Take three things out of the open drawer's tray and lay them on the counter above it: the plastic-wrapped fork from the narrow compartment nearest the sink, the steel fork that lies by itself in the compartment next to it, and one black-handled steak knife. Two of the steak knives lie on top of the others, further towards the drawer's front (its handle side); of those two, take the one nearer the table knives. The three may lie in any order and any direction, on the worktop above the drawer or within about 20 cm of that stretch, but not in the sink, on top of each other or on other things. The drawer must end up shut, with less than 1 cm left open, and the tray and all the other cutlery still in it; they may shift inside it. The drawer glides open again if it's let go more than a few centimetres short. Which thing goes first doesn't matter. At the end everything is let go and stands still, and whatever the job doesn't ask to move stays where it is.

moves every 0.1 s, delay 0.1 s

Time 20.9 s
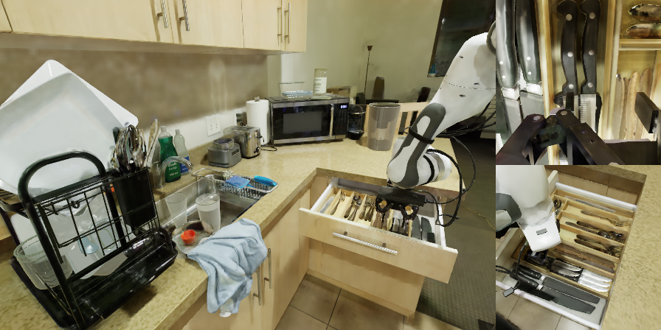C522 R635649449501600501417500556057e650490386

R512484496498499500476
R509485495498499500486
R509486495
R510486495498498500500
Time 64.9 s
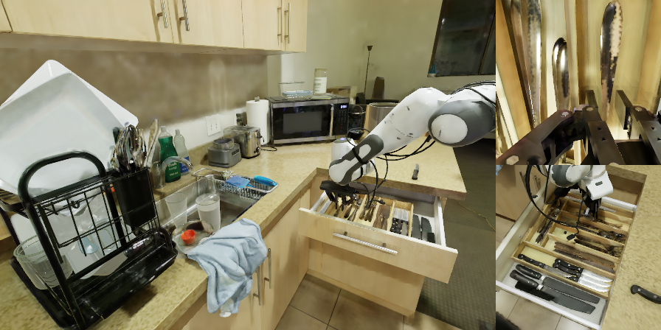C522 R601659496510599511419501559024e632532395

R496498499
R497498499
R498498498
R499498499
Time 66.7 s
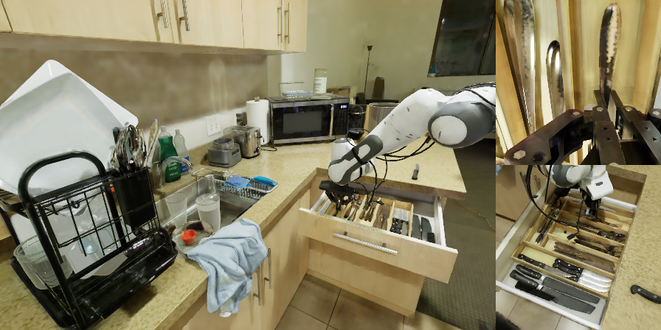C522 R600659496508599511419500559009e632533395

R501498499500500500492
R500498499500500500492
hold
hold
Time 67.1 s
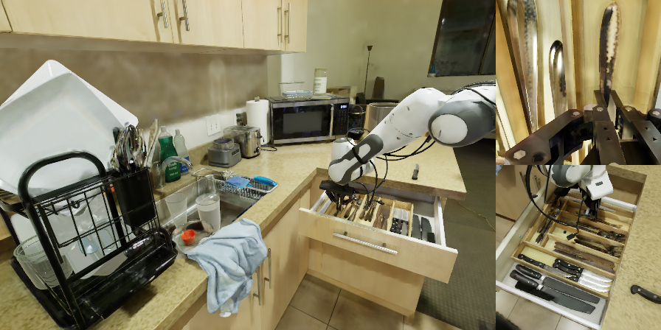C522 R600659496508599511419500559009e632532395

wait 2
R500489501
R499477500
R499464499
R499455497
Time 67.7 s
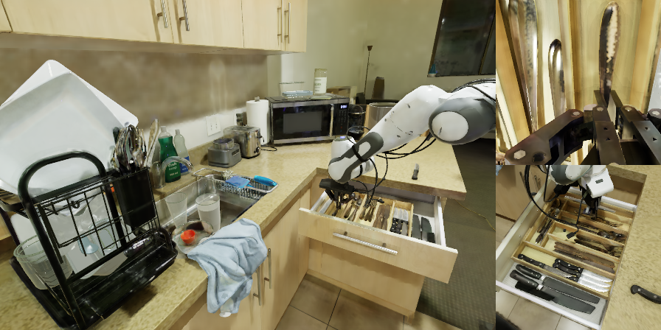C522 R599656496508599511419500559009e632529394

R501443493
R503436489
R507430487
R511428485
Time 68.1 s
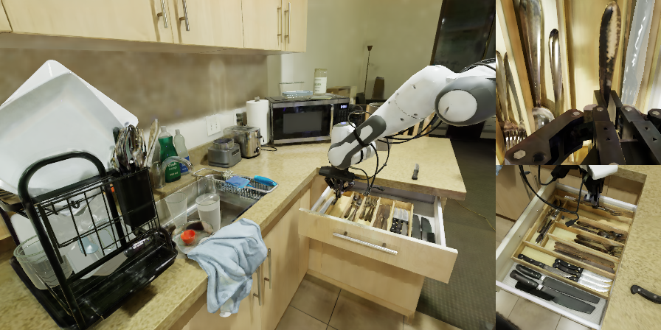C522 R598640496507599512419498559009e632518392

R513437486
R514448487
R511469490
R509486493
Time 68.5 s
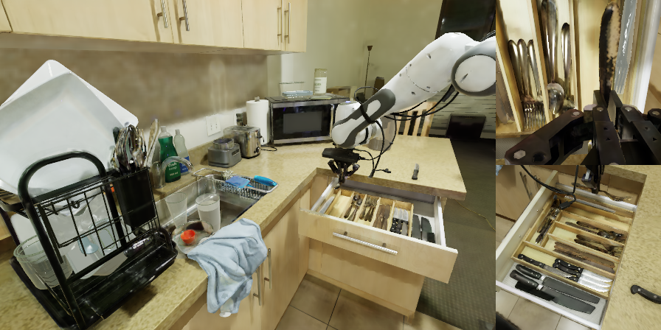C522 R600621494506599511420499560009e634503387

R506498496
R504503499
R503502502
R502500504
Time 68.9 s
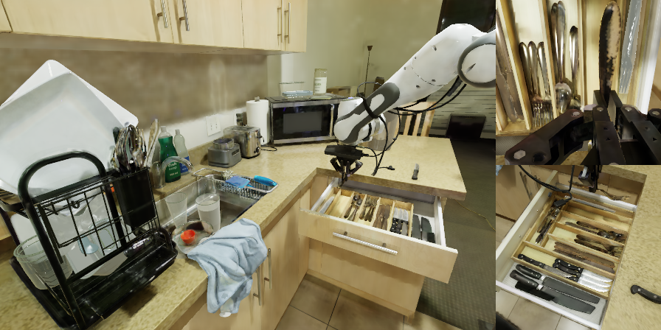C522 R601619491507599510420500560009e635500385

R502499506
R502499505
R501500505
R500500504
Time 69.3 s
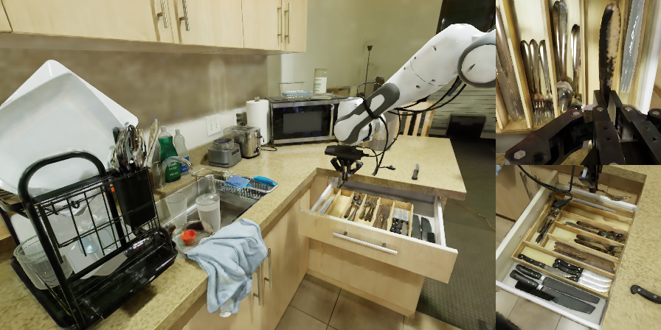C522 R602619491508599510419500559009e635500385

R499500504
R498500504
R498501503
R499502502
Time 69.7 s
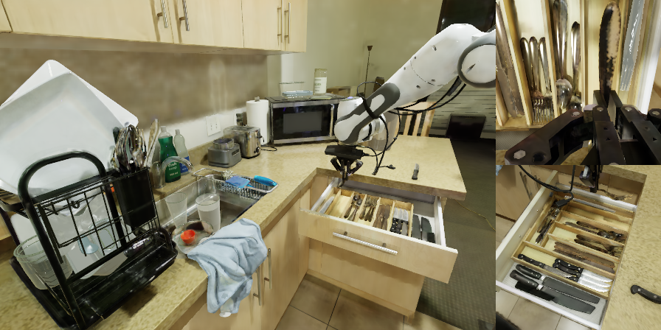C522 R602618492508599511419500559009e635500385

R499502501
R500503501
R499502501
R499502501
hold
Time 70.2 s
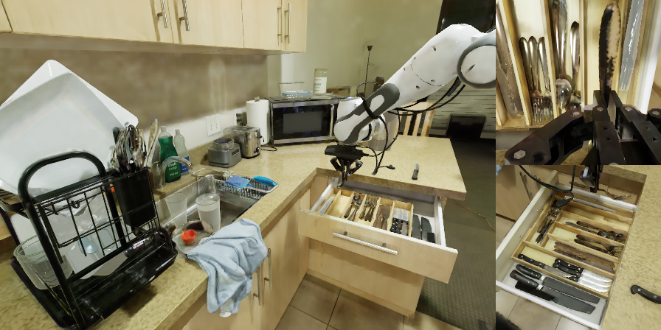C522 R602619492508599511419500559009e635500385

hold
hold
hold
hold
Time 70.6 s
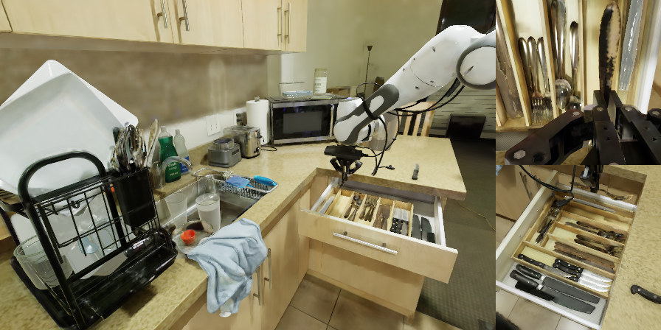C522 R602619492508599511419500559009e635500386

R514497505
R527493509
R540491513
R547488515
R548486514
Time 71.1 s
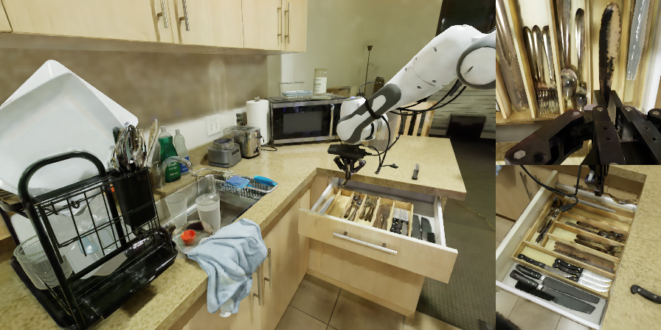C522 R609618495510599511421501561009e636500387

R547485513499497501492
R545486512499497501492
R544487510499496501492
R543489510499496502492
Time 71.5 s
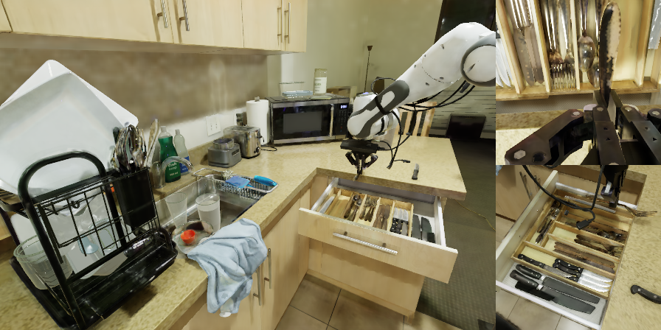C522 R623616502510599512421501561009e642499389

R543491511498496502492
R543492512498496502492
R542493513498496502492
R541495514498496502492
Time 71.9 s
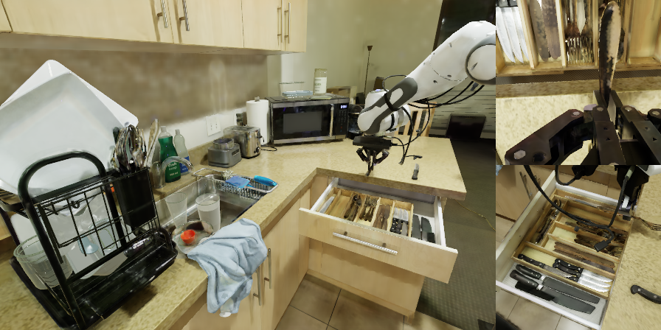C522 R638614507511599512420501560009e648499392

R540497514498496503492
R540499515498496503492
R540501515497496503492
R539501515497496503492
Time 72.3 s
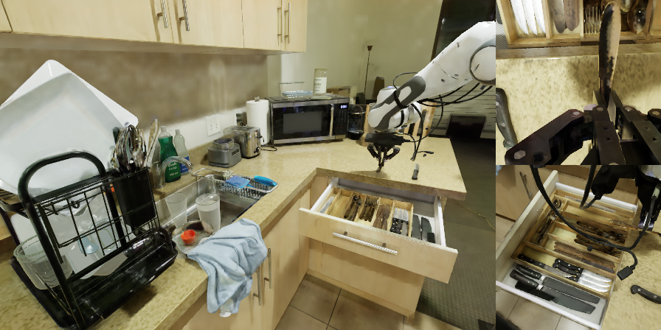C522 R652612512512598513420501559009e653500394

R538501516497496504492
R537501517497496504492
R536501518497496505492
R533507517498497505492
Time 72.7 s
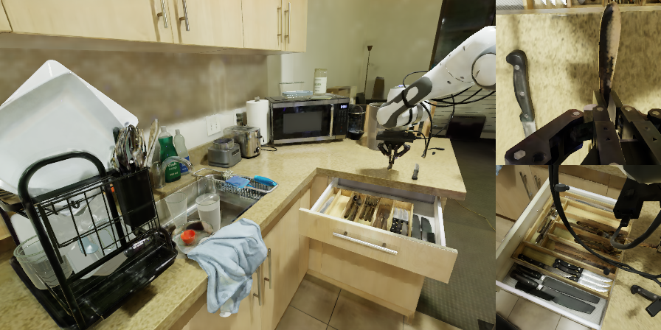C522 R666612517513598513419503558009e659504397

R528511516498497505492
R522514513498497505492
R512512509498496505492
R504514507498497505492
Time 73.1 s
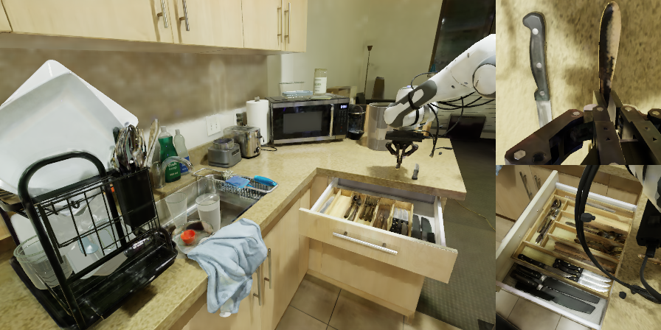C522 R677614521513598513418503558009e664509401

R498515504498497505492
R496515502498497505492
R496514501498497505492
R496511501499497505492
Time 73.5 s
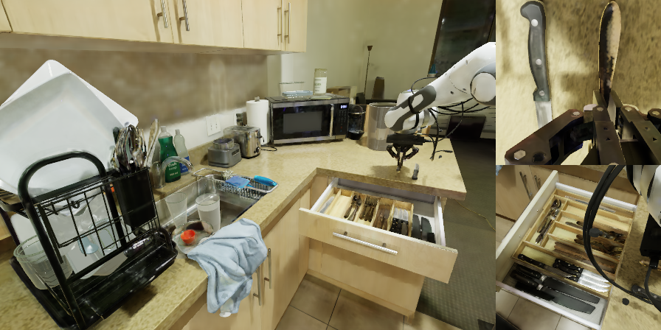C522 R679618523513598512418503557009e665513402

R497509501499498505492
R496509501499498505492
R496509501499498505492
R496509501499498505492
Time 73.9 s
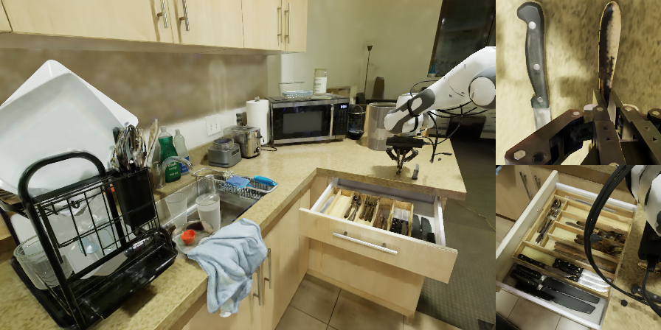C522 R679621523513599511418504557009e666515403

R496507501500498505492
R496504501500498505492
R496502502500498505518
R496500502500498505518
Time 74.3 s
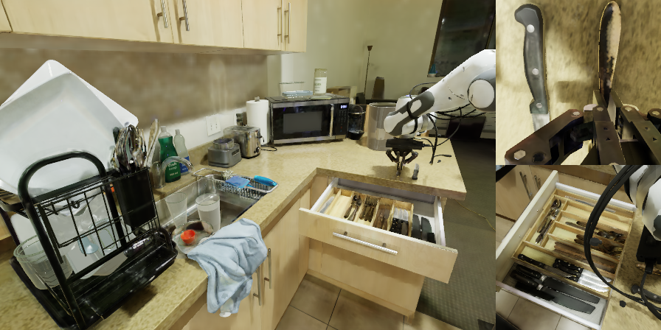C522 R679623522513599511418504557009e666517403

R496500502500498505518
R496501501500498505508
R497501501500498504500
R498501500500498503500
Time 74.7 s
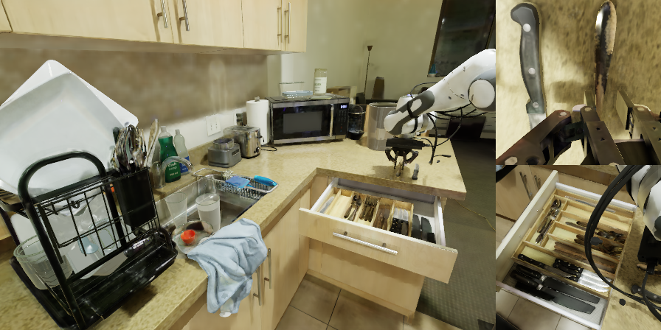C522 R679623523510599511417502556027e666517403

hold
hold
hold
hold
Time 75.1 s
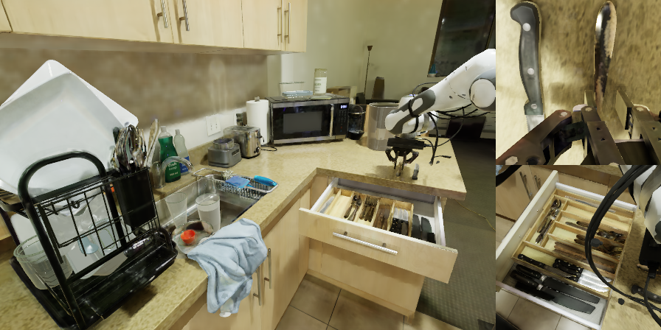C522 R678623523508599511417500555026e667517403

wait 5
R499484498
R497469495
R486457489
R475449482
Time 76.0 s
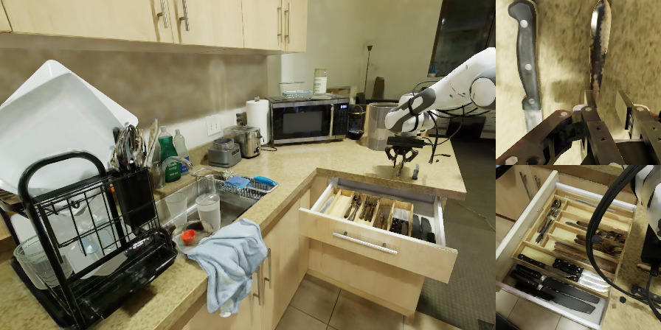C522 R677620524507599513416499555026e666515403

R463463474497501499500
R457479469496502499500
R456494467495503499500
R469501471496503498500
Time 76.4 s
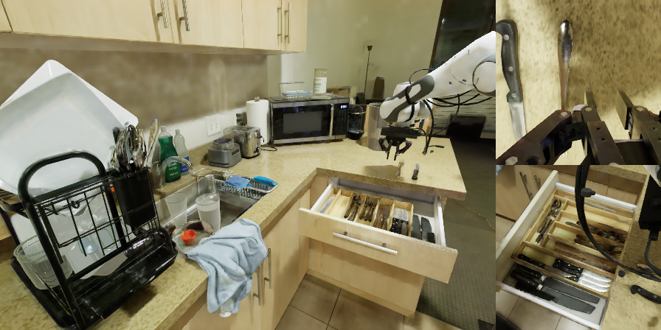C522 R665610522505599514415497553026e662507400

R472503473496503498500
R472501475497503497500
R467500476498503497500
R473498480499503497500
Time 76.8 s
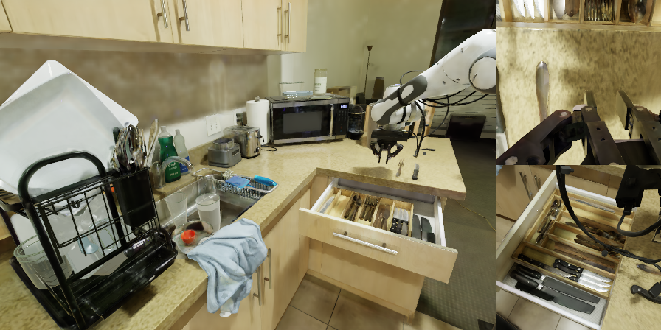C522 R654612517505599511415498553026e657505398

R471498480499503497500
R471498480500503497500
R467499480500503497500
R475499482500503497500
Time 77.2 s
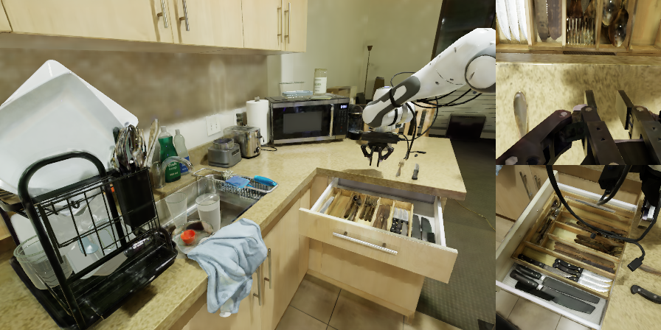C522 R642613513504599510415498553026e653504396

R473499482500503497500
R471499482500503497500
R467499482500503497500
R474499484500503497500
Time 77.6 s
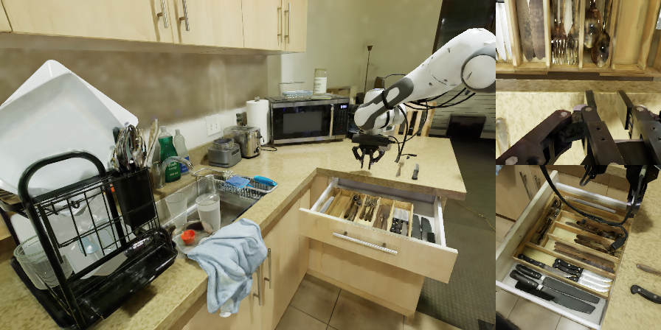C522 R630614510504599509415498553026e648504394

R472500483500503497500
R471502482500503497500
R467504481500503497500
R474504484500502497500
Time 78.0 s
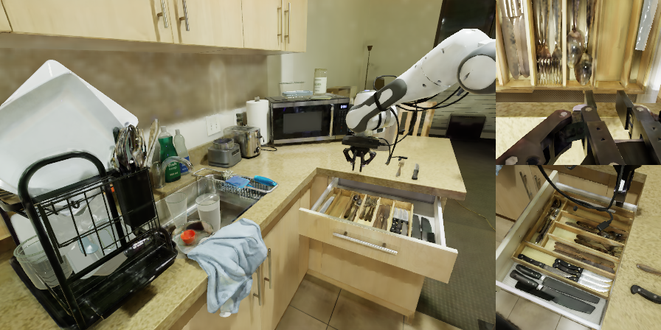C522 R619615506503600509416498553026e644504393

R473507483500502496500
R473511482501502496500
R469515480501503496500
R476514483501503497500
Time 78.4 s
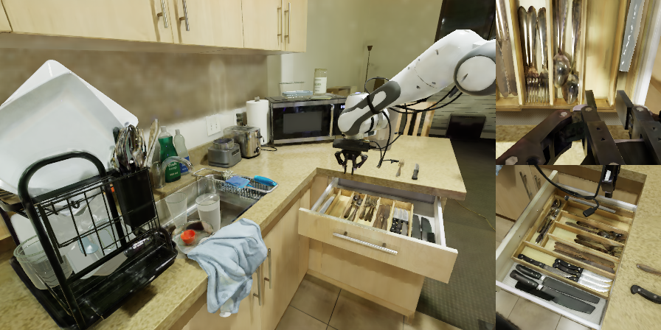C522 R608617501503600508415499553026e639505391

R476517482501502497500
R477519481501502497500
R474522479502502497500
R480518483502502497500
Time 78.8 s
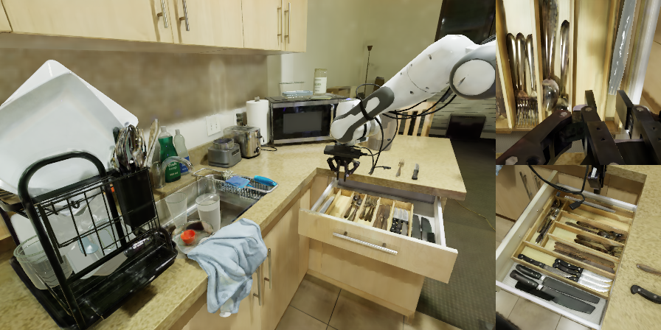C522 R598622496503600508415499553026e635506389

R479519482502502497500
R480518482502503497500
R481518483502503497500
R483516484502502497500
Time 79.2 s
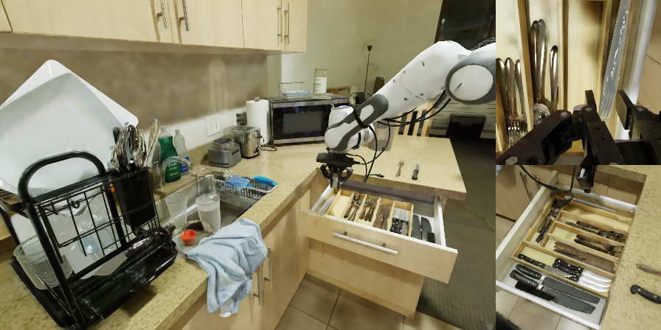C522 R590628490504600508416499554026e631508388

R488513487502502497500
R492511490502502497500
R495509492502502497500
R496507493502502497500
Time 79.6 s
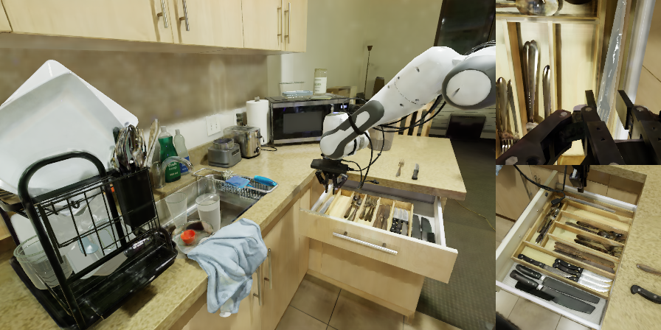C522 R584632486504600508416499554026e628510386

R497506494502502497500
R497506494502502497500
R497506494502502497500
R496506495502502497500
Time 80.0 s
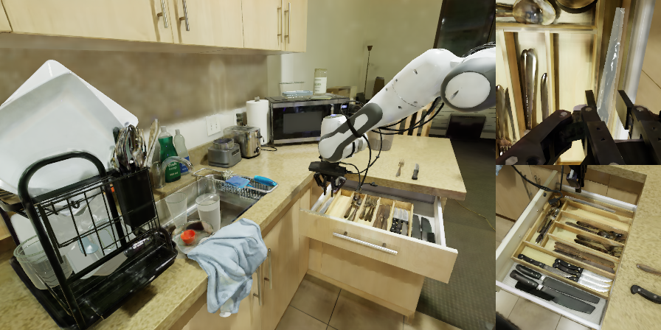C522 R582633484504600508416499554026e627511386

R497505496502502497500
R499504498502502498500
R501502499502502498500
R503501500502502498500
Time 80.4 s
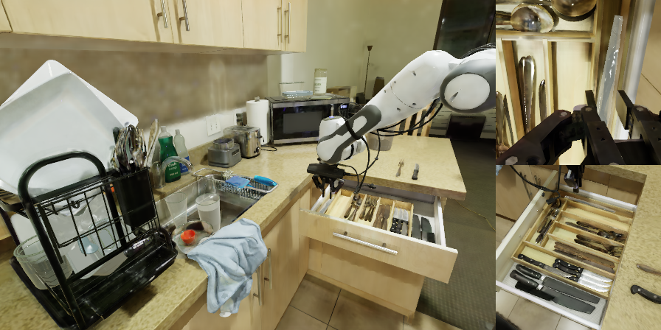C522 R581635483504600508416500554026e626512386

R503501500502502498500
R503501500502502498500
R504501500502502497500
R503501499
R502501499
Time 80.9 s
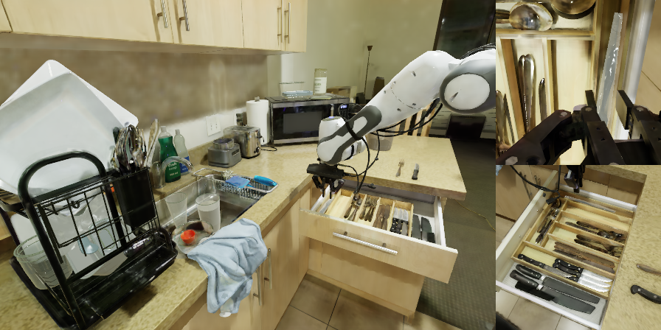C522 R581635483506599509416500555026e626512386

hold
hold
hold
hold
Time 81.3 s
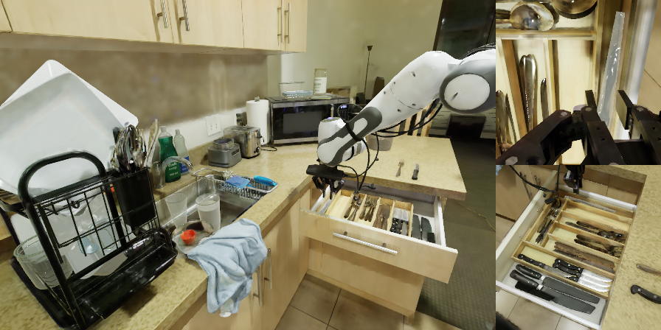C522 R581635483507599509417500555026e626512385

hold
R504507506501500499500
R508514513503500498500
R511521519504500497500
R512526523505500497500
R507529520504500498500
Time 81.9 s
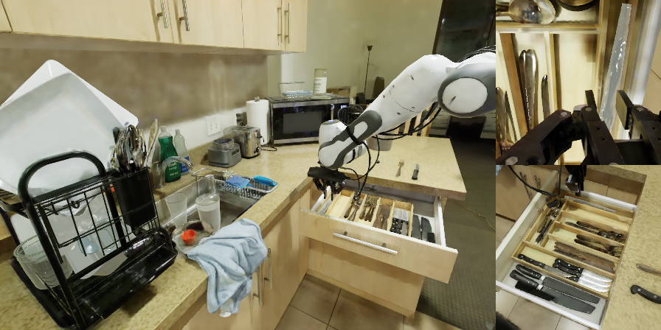C522 R584638485508599512417501555026e626514386

R502530515
R498531512
R497532511
R497523511
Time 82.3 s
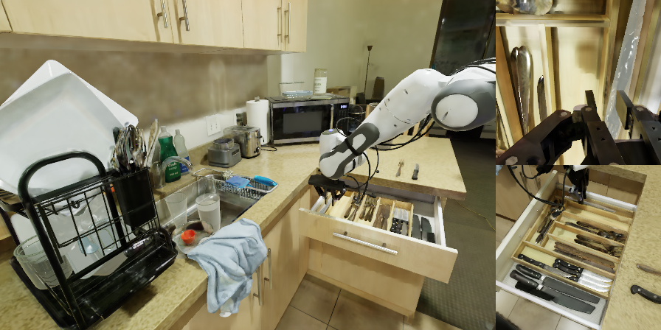C522 R585647487510599514417501555026e625521388

R497521510
R498519510
R498513509
R498511508
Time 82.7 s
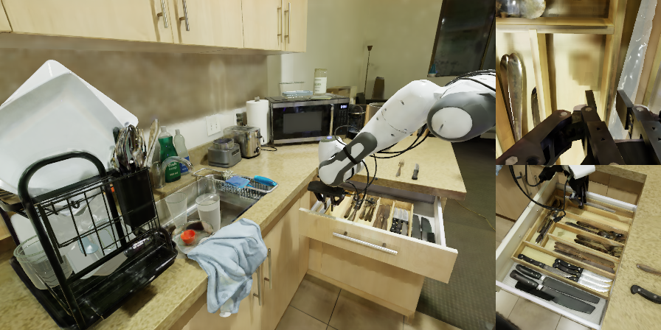C522 R585653487511598514416501555026e624526388

R499508508
R500505506
R501504505
R504502503500500501491
